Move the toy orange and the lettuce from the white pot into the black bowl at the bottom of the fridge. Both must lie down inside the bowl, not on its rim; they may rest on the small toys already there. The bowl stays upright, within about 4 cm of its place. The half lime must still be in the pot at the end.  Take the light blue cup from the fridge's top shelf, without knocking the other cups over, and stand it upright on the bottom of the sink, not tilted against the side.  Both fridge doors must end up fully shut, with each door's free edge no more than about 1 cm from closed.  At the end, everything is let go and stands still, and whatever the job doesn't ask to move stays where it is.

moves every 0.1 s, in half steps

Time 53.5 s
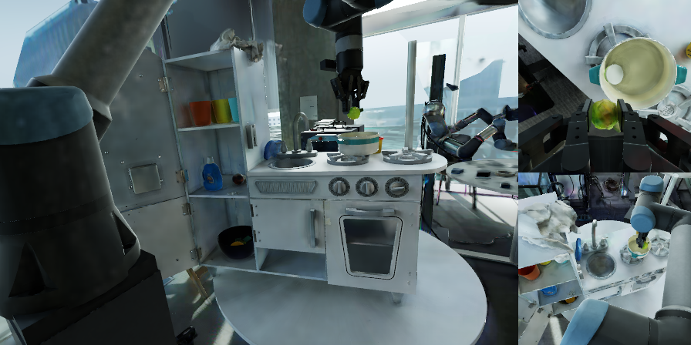C514 R564508446496599484590511542028

R431440440534558495490
R431440440534558495490
R429440440534558495490
R429440438534558493490
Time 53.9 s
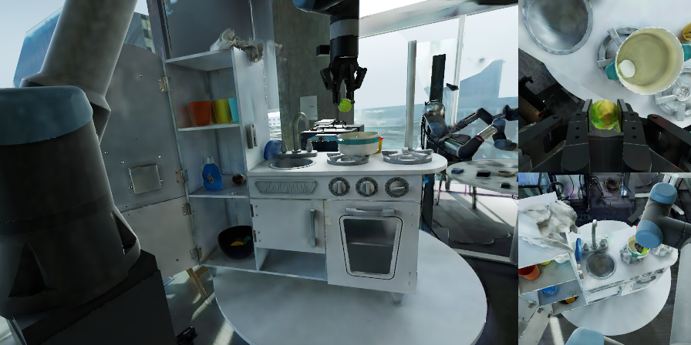C514 R555501439496600499598504520028

R429442438534558493490
R431444440530554494490
R433446441528550494490
R440450446521538496490
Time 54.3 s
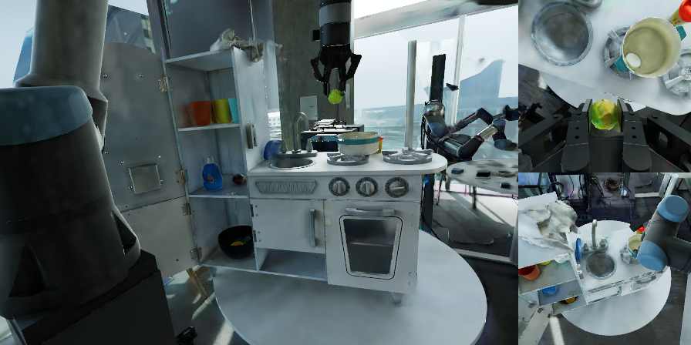C514 R548496433499599511600501500028

R445454451515526497490
R459468465509514498490
R472478476504508499490
R485488484
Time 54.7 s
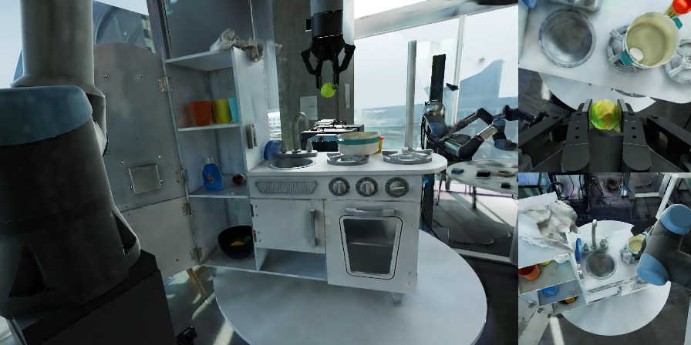C514 R542491428502599517599500490028

R492492490
R495496493
R497498495
R497498495
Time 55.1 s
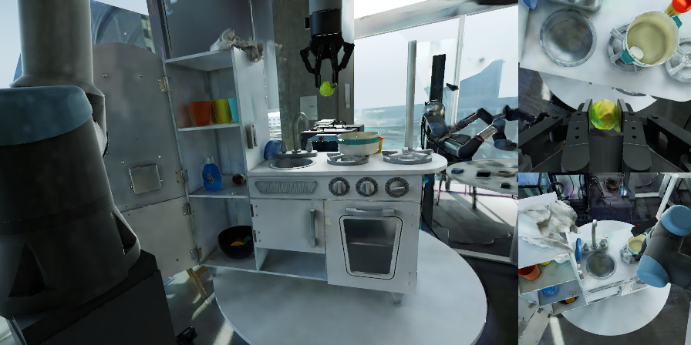C514 R542490427502598517599500489028

hold
hold
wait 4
R500508502
R492530507
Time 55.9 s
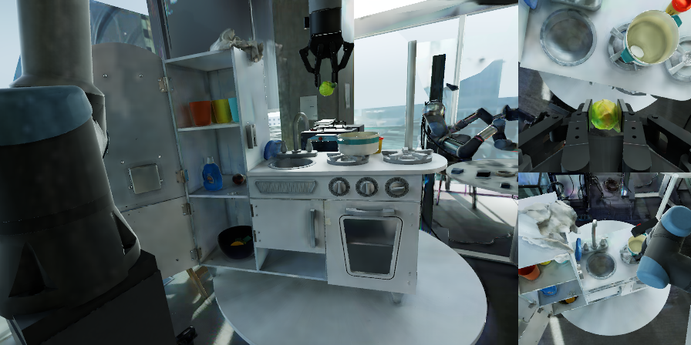C514 R541490427502598517599500489028

R483562511
R470602516
R451642518
R431678516
